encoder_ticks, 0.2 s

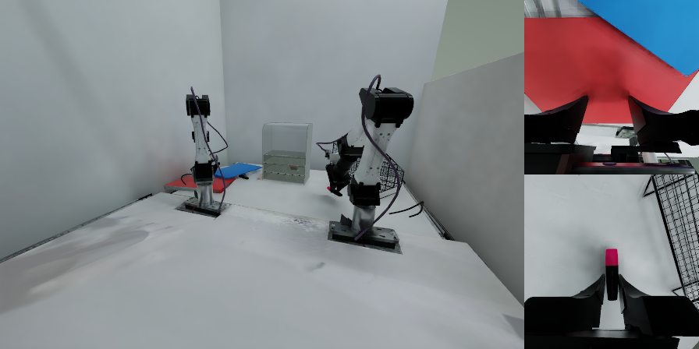R joints 14 74 26 -3 -8 -13, 267 -205 53, 56 31 -77, 53 -85 4, 24. L joints 41 102 58 -37 5 26, 241 484 30, 16 2 -99, 17 -99 1, 80. Camera -700 -224 399, 89 34 -29, 36 -93 0
2203,2884,2349,2012,1959,1902,24,2513,3212,2713,1625,2100,2345,80

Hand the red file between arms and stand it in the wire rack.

2174,2905,2314,2075,1913,1859,0,2513,3214,2712,1628,2100,2344,80
